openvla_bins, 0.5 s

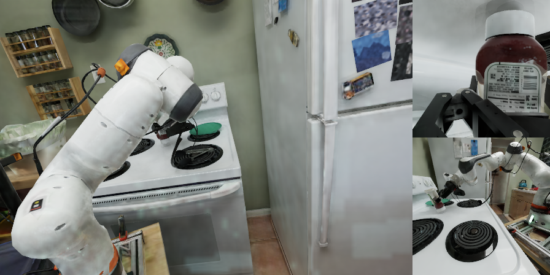R -242 -39 1187, -43 41 80, -78 28 -56, 72. Camera 443, -17 -91 -37

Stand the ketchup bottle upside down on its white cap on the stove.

128 132 134 145 116 134 95
